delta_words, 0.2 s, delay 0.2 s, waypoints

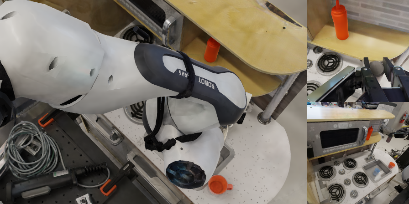R 167 830 412, 34 57 75, 92 -2 -40, 27. Camera 1155, 0 90 43, 100 0 0

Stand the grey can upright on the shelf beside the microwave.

R right 30 up 2 away 54 ccw 1 tipleft 1 close 27
